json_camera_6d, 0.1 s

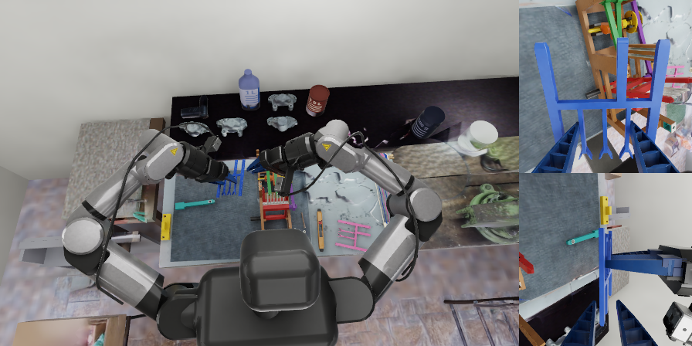R -22 -11 915, -75 29 59, -66 -27 -71, 20. L -103 32 953, 52 32 79, 85 -10 -52, 48. Camera 1133, -2 -39 -92
{"right": {"position": [-0.022, -0.011, 0.915], "rotation": [0.044, 0.919, -0.391, -0.655, -0.269, -0.706], "gripper": 0.020}, "left": {"position": [-0.103, 0.032, 0.953], "rotation": [0.086, -0.944, 0.319, 0.849, -0.098, -0.519], "gripper": 0.048}}

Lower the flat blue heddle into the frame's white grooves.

{"right": {"position": [-0.022, -0.011, 0.915], "rotation": [0.044, 0.919, -0.391, -0.656, -0.269, -0.706], "gripper": 0.020}, "left": {"position": [-0.104, 0.026, 0.954], "rotation": [-0.194, -0.856, 0.479, 0.794, -0.424, -0.436], "gripper": 0.004}}
